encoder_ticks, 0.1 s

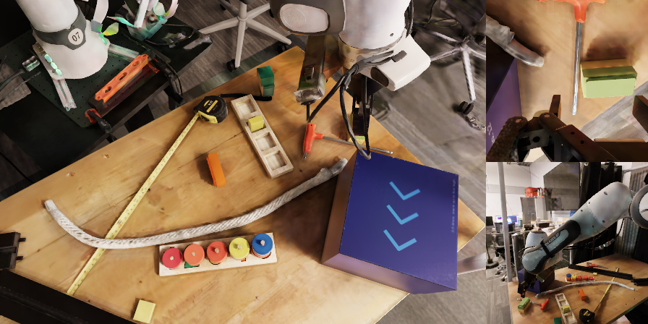R joints 14 34 5 -96 2 145 -11, 705 237 84, 22 12 -97, -45 89 1, 70. Camera 765 -190 602, -30 34 -89, 75 66 0
2206,2432,2100,951,2066,3697,1921,70

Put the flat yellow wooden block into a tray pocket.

2204,2361,2066,876,2068,3686,1994,55
